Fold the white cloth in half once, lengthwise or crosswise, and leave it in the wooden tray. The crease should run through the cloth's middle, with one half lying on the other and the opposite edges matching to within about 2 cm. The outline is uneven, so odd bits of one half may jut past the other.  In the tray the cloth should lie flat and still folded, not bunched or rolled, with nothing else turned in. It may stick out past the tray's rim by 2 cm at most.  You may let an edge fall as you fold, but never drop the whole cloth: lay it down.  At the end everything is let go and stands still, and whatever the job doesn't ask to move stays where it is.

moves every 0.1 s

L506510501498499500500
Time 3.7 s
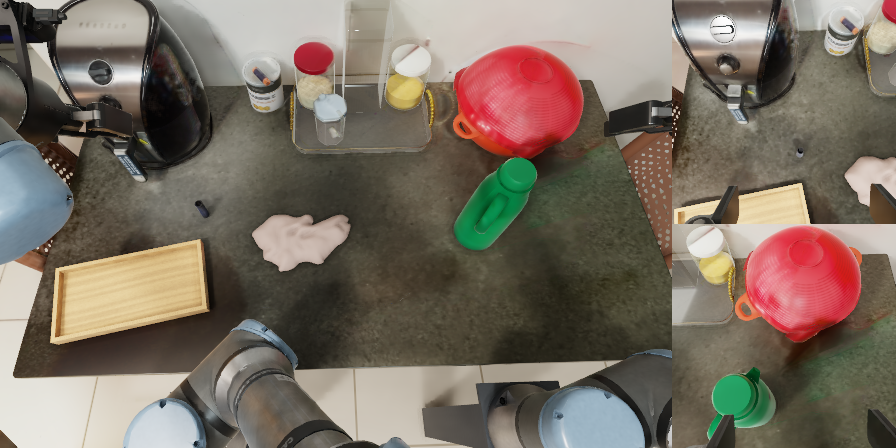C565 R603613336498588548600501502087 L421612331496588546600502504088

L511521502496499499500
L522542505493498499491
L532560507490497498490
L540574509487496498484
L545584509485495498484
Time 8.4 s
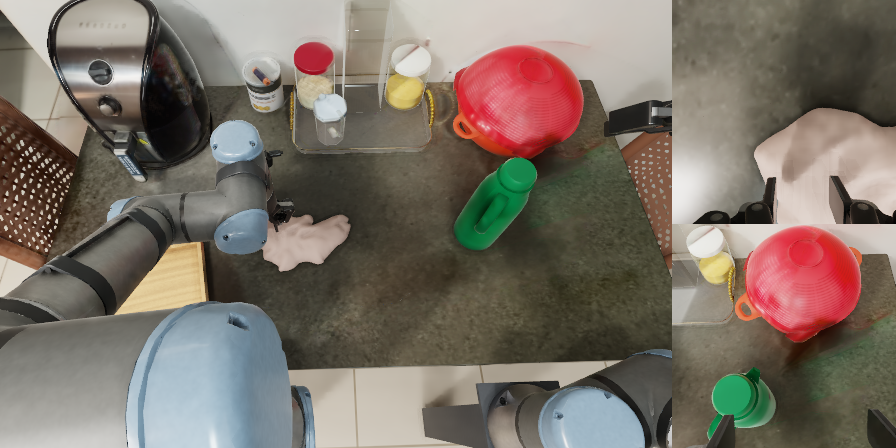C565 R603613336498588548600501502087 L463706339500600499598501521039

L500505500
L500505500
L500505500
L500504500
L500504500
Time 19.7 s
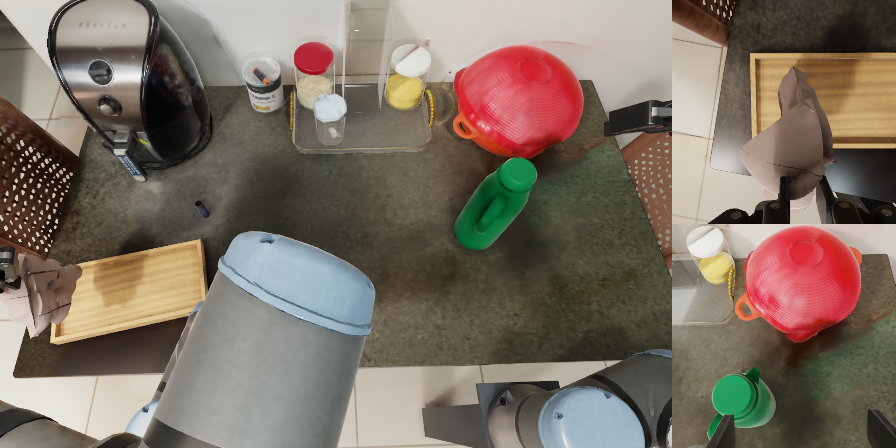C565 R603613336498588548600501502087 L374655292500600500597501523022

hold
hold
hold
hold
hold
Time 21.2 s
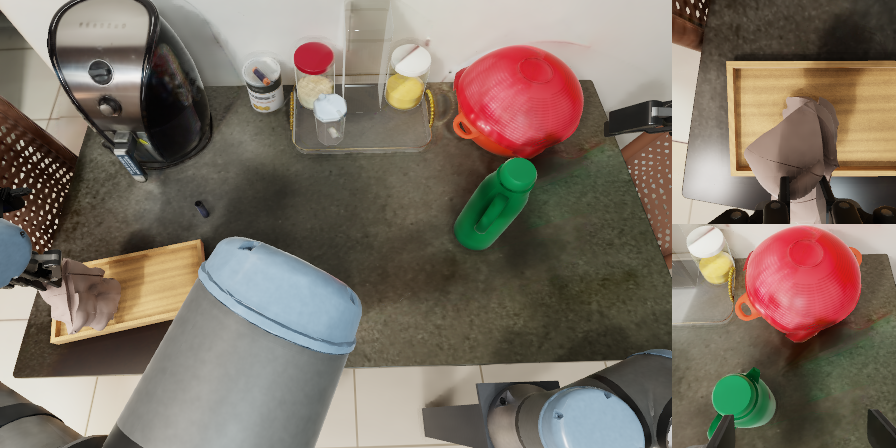C565 R603613336498588548600501502087 L379673299500600500597500523022

L535521522
L538519519
L541517515
L542516512
L544515509
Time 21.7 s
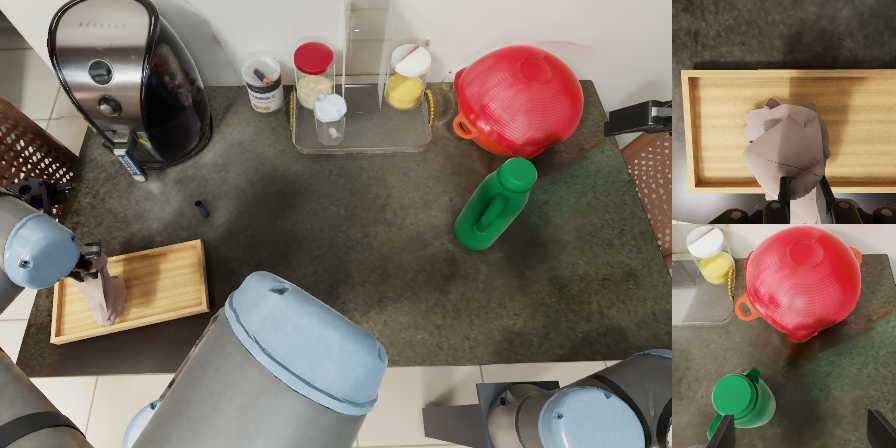C565 R603613336498588548600501502087 L390679304500600500597500523022

L544514508
L545512508
L545511509
L545509509
L545509510
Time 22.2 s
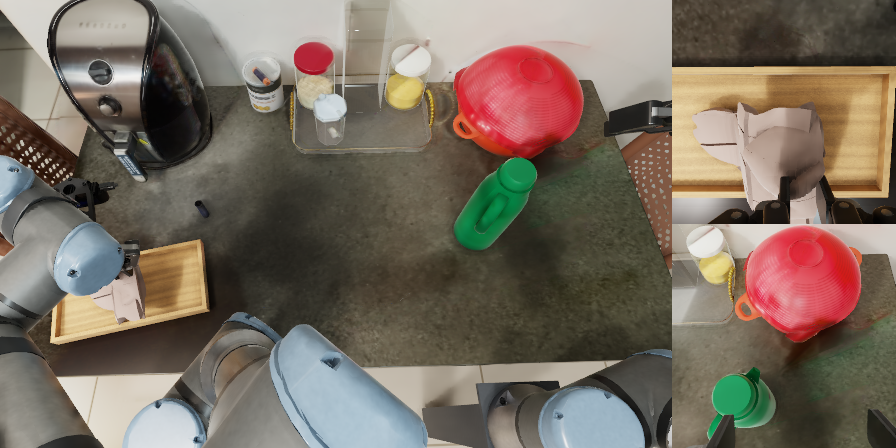C565 R603613336498588548600501502087 L404683307500600500597500523022

L535513510
L524517511
L510520513
L500521515
L493520516
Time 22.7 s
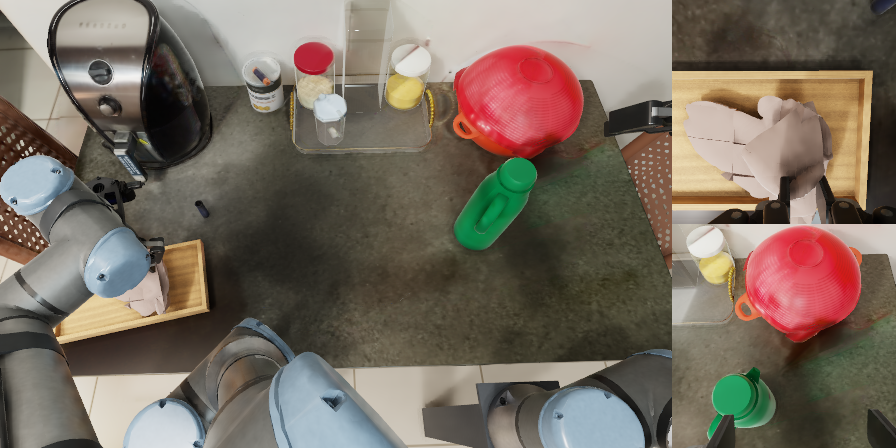C565 R603613336498588548600501502087 L410688310500600500597500523022

L489519516
L490514512
L493509508
L495505505
L497502503
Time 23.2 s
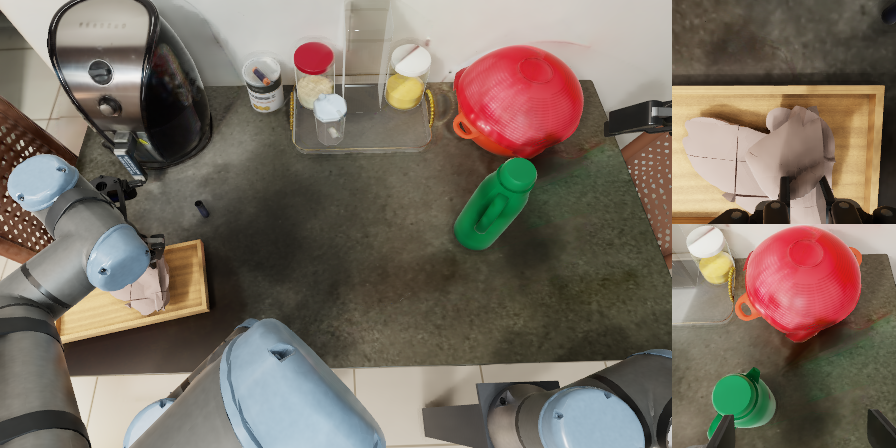C565 R603613336498588548600501502087 L408692313500600500597500523022

L498500502
L498499502
L499499501
hold
hold
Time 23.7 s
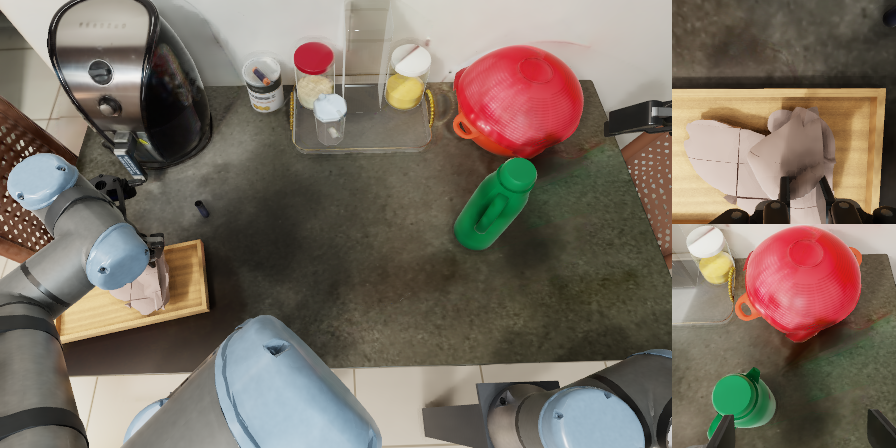C565 R603613336498588548600501502087 L408692314500600500597500523022

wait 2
L492496498
L485492497
L476493496
L469496495
L465503494
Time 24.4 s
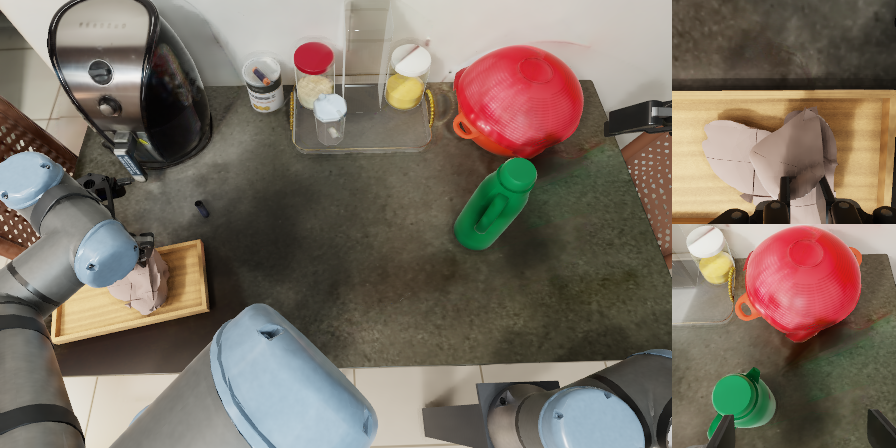C565 R603613336498588548600501502087 L403690313499600500597501523022

L464509494
L464515495
L465520496
L469524496
L472528497
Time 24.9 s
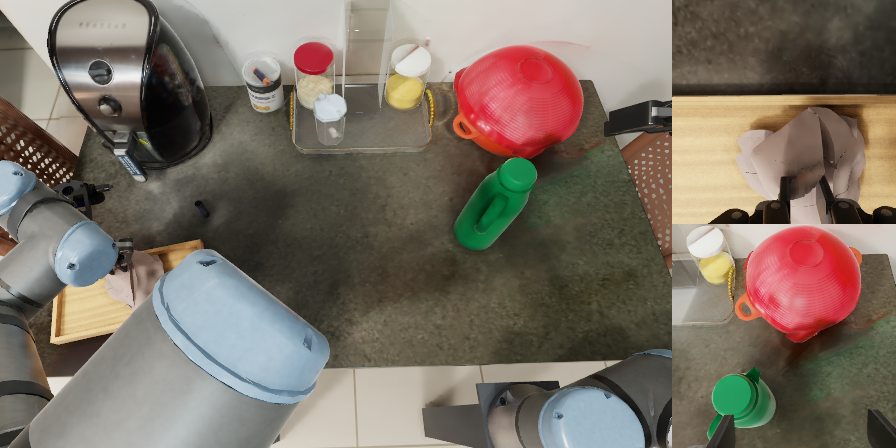C565 R603613336498588548600501502087 L394694312499600500597501523021

L479527497
L485526498
L490519498
L495513499
L497508499
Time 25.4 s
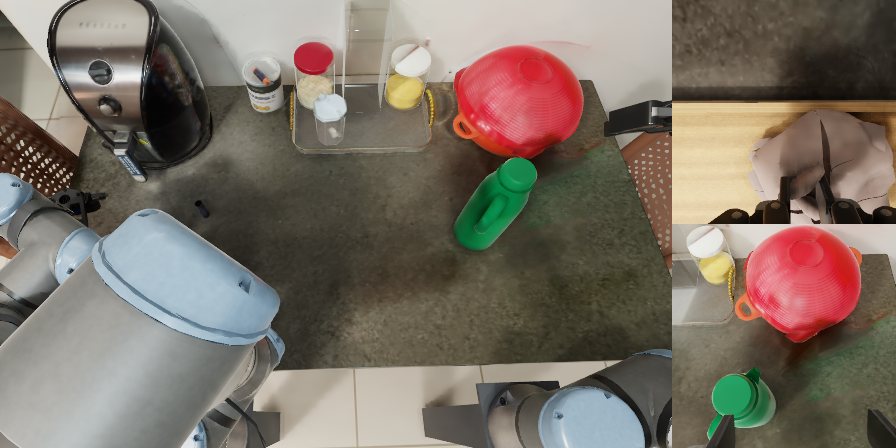C565 R603613336498588548600501502087 L388701312499600500597501523021

L499504499
L500503499
L500502499
hold
hold
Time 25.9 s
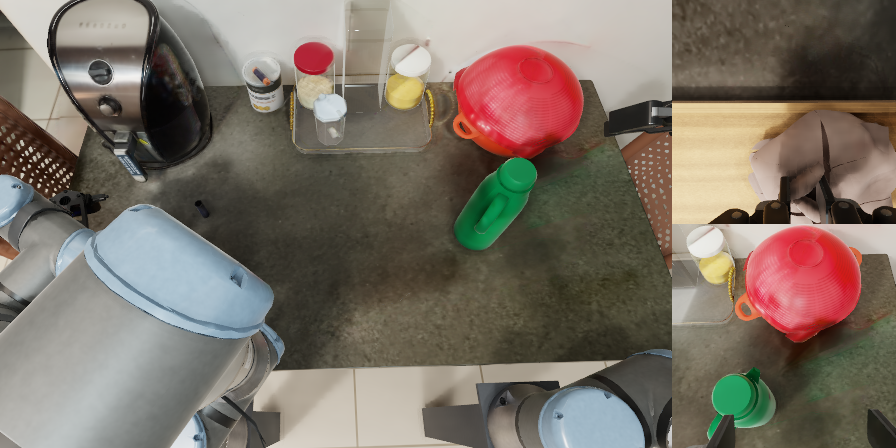C565 R603613336498588548600501502087 L388702312500600500597501523021

hold
L500500500500500500514
L500499500500500500508
L500499500500500500508
L500499500500500500508
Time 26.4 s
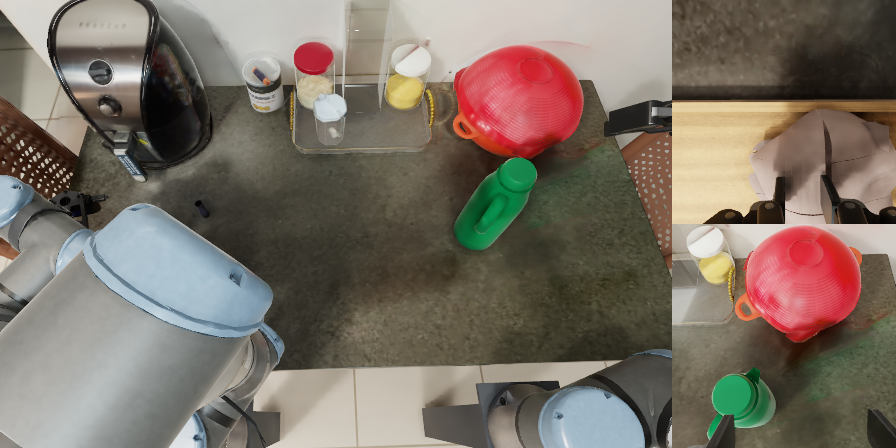C565 R603613336498588548600501502087 L388702311500600500597500523028

hold
hold
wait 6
L501487500
L501473499
L502458495500500500506
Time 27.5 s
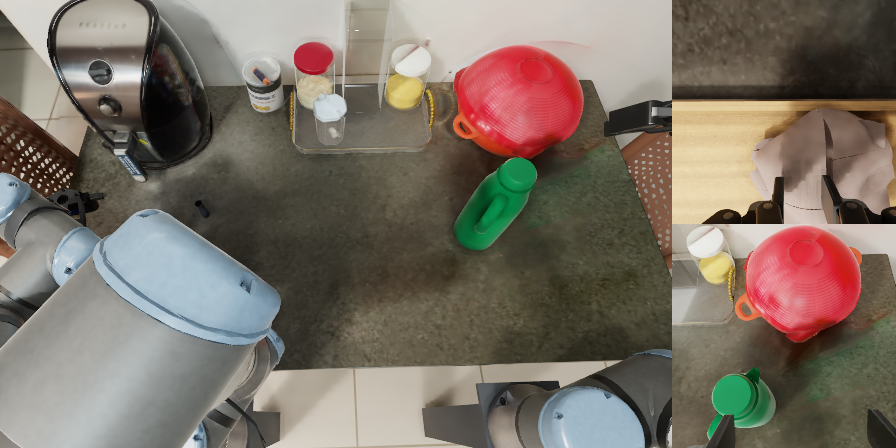C565 R603613336498588548600501502087 L388699311500600500597500523029

L502446491500500500506
L504439486500501500514
L505434481500500500514
L506431478500500500516
L506430476500500500516
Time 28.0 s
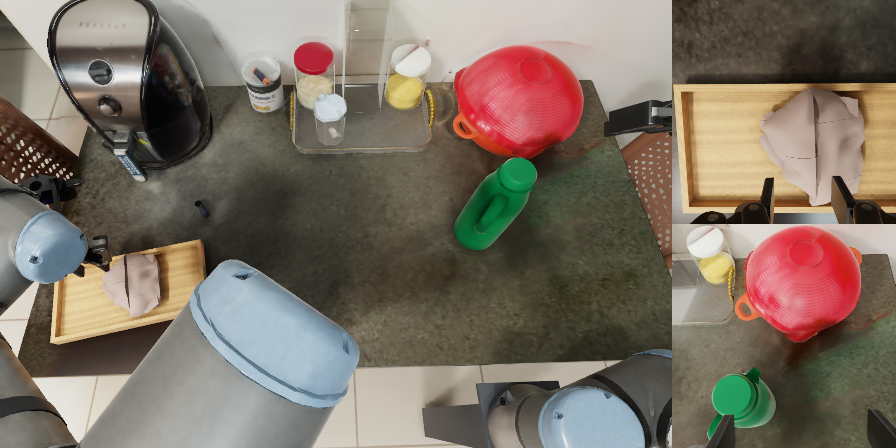C565 R603613336498588548600501502087 L389681307500600500597500523043

L505446481500500500508
L504463487500500500507
L503479492
L502490496
L501496498
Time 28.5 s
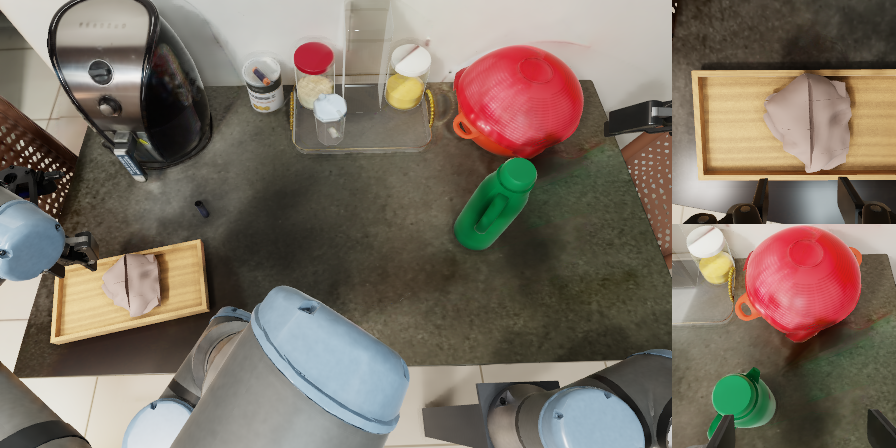C565 R603613336498588548600501502087 L390670303500600500597501523051

hold
hold
hold
hold
hold
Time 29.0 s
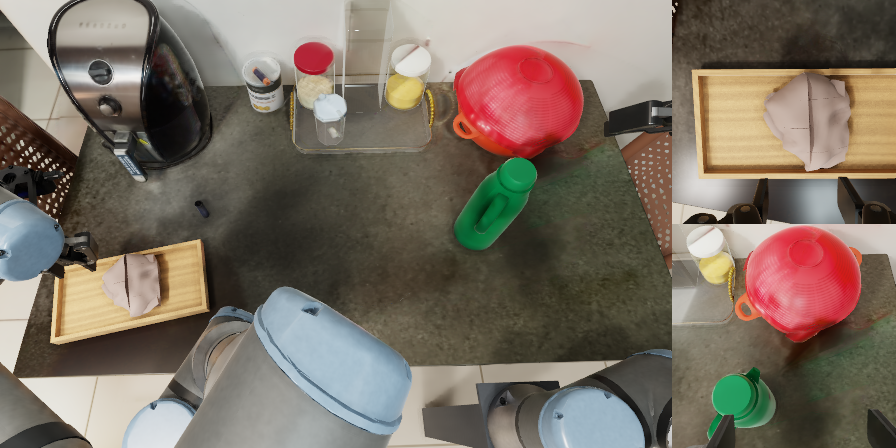C565 R603613336498588548600501502087 L390669303500600500597500523051

hold
hold
hold
hold
hold
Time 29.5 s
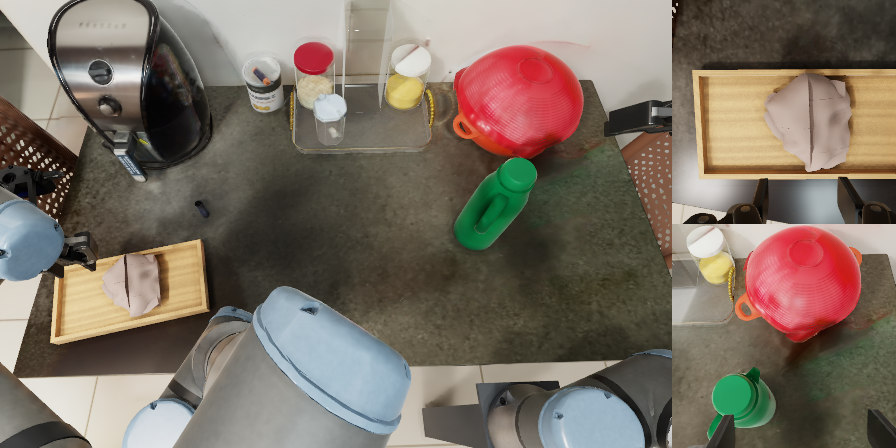C565 R603613336498588548600501502087 L390670303499600500597501523051

hold
hold
hold
hold
hold
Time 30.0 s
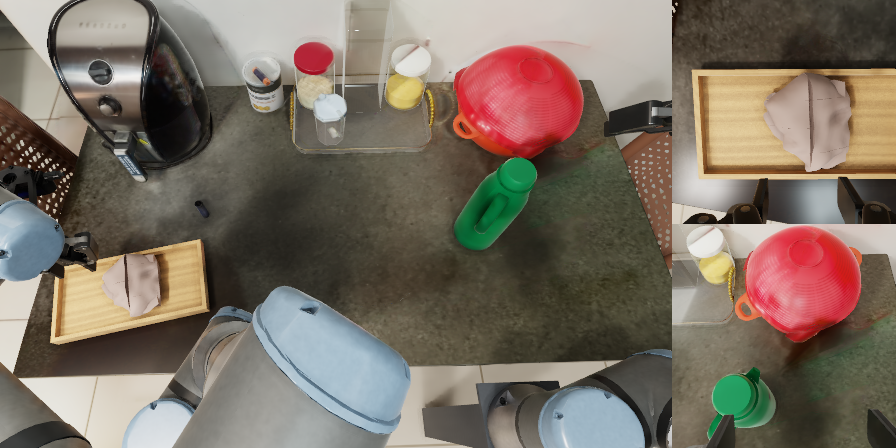C565 R603613336498588548600501502087 L390670303500600500597500523051

done
